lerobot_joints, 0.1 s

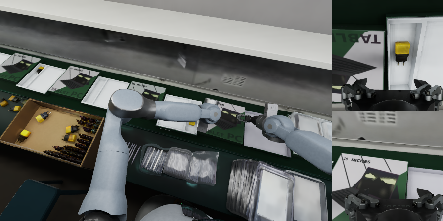R joints -130 -45 75 90 128 -18 22, 656 -244 133, 58 12 -81, 16 -99 -3, 102. L joints 147 75 -99 -82 33 -10 62, 626 6 99, 50 4 -86, 0 100 4, 101. Camera 105 75 932, 50 15 -85, 28 -96 0
{"right_j1.pos": -129.7, "right_j2.pos": -44.8, "right_j3.pos": 74.7, "right_j4.pos": 90.0, "right_j5.pos": 127.9, "right_j6.pos": -18.2, "right_j7.pos": 22.2, "right_grip.pos": 99, "left_j1.pos": 146.9, "left_j2.pos": 74.5, "left_j3.pos": -98.9, "left_j4.pos": -81.7, "left_j5.pos": 32.7, "left_j6.pos": -10.2, "left_j7.pos": 62.2, "left_grip.pos": 98}

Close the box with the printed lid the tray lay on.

{"right_j1.pos": -133.6, "right_j2.pos": -47.6, "right_j3.pos": 76.4, "right_j4.pos": 87.5, "right_j5.pos": 133.7, "right_j6.pos": -14.9, "right_j7.pos": 25.8, "right_grip.pos": 100, "left_j1.pos": 148.2, "left_j2.pos": 76.2, "left_j3.pos": -99.5, "left_j4.pos": -78.2, "left_j5.pos": 34.7, "left_j6.pos": -9.4, "left_j7.pos": 58.3, "left_grip.pos": 100}
